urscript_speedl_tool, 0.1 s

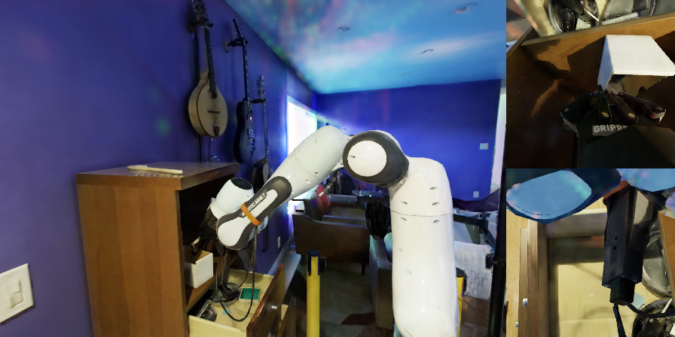R -222 402 863, -53 78 33, -52 0 -85, 3. Camera 699, 0 12 99, 100 3 0

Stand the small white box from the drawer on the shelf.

speedl(in_tool([0.010, 0.003, 0.014, 0.02, 0.00, -0.01]), a=5)
rq_move(254)
